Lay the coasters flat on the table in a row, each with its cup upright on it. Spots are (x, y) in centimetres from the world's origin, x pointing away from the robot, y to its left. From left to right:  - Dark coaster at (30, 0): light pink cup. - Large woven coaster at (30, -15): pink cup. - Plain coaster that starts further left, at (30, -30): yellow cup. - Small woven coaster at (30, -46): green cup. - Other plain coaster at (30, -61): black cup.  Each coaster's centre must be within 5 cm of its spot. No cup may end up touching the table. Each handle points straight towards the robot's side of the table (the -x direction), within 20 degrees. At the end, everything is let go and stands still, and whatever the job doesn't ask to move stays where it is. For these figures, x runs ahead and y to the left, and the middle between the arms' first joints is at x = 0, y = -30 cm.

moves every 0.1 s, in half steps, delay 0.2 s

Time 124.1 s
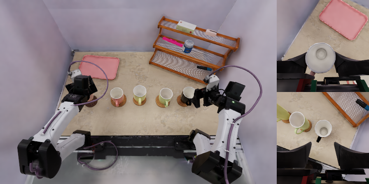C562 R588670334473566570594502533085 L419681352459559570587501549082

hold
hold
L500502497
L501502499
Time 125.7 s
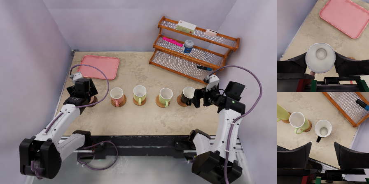C562 R588670334473566570594502533085 L418687351460559570588503548082

L505522520509504497490
L506510519507504496490
L505504514507504496490
L504502510504502496490
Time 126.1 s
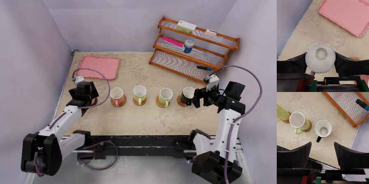C562 R588670334473566570594502533085 L418693351461559571588503547082

L503504509
L504504507
L504504507
L503504506
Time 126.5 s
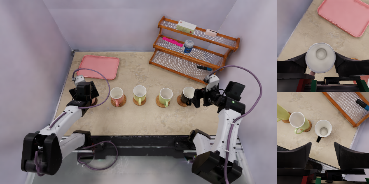C562 R588670334473566570594502533085 L418693352461558572589502546082

L503502503501502499514
L501502501501502499505
L501502501500500500505
L502506496
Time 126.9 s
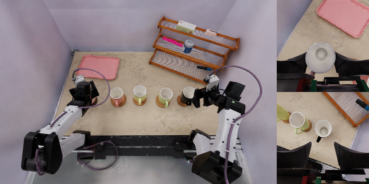C562 R588670334473566570594502533085 L419693353462557573589500546083

L503510492
L502512490494502500500
L506486480500502500500
L512462472506500497500
L518440458503502497500
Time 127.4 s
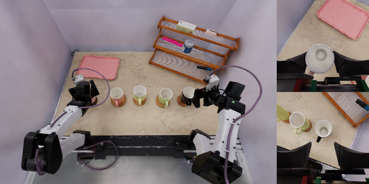C562 R588670334473566570594502533085 L418692354462555574589499546085

L520430448496500498500
L522426441490498501500
L522418438490496501500
L520450434486496502500
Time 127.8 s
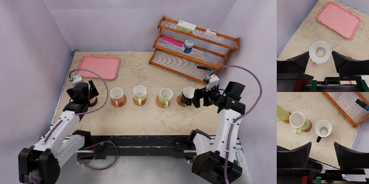C562 R588670334473566570594502533085 L421683350464552578590496544085

L512488431481492504500
L499516443479490506500
L491518459481490506500
L485506475489490505500
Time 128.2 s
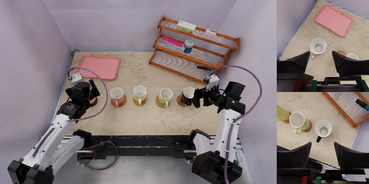C562 R588670334473566570594502533085 L427674344467553578591495542085

L488498484494492505500
L492494488496494504500
L492492491497494503500
L493492493
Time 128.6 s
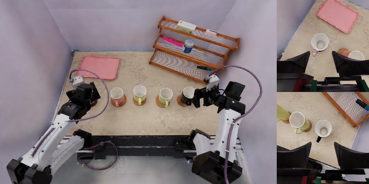C562 R588670334473566570594502533085 L426677340464557574590499544085

L496490496
L497494497
hold
hold
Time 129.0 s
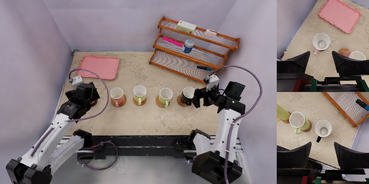C562 R588670334473566570594502533085 L425676339462557573589500546085

hold
hold
hold
hold
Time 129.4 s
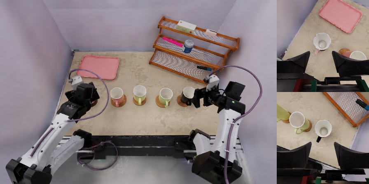C562 R588670334473566570594502533085 L425676339462558572588501547085

hold
hold
hold
hold
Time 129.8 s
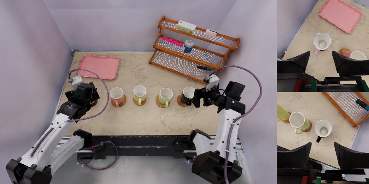C562 R588670334473566570594502533085 L425676339462558572588501547085

hold
hold
hold
hold
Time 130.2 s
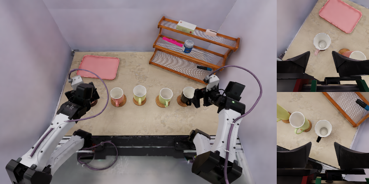C562 R588670334473566570594502533085 L425676339462557572588501547085

done
